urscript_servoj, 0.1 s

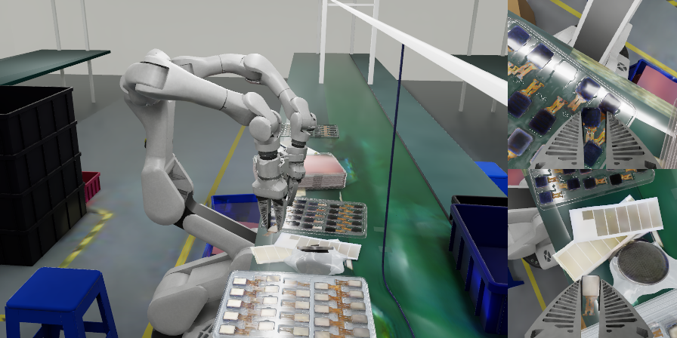R joints 62 -68 -162 -111 45 -41 50, 447 -375 135, 7 11 -99, 92 -39 2, 31. L joints -15 19 129 -77 -19 -13 -65, 472 82 24, -16 3 -99, -49 87 11, 40. Camera 526 -1767 831, -9 93 -34, 99 10 0
servoj([1.0833, -1.1842, -2.8358, -1.9290, 0.7900, -0.7151, 0.8641]) # right
rq_move(190) # right
servoj([-0.2661, 0.3389, 2.2469, -1.3489, -0.3376, -0.2186, -1.1362]) # left
rq_move(170) # left

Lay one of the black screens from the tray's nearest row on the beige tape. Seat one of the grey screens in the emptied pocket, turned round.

rq_move(196) # right
servoj([-0.2587, 0.3420, 2.2249, -1.3498, -0.3219, -0.2110, -1.1457]) # left
rq_move(171) # left
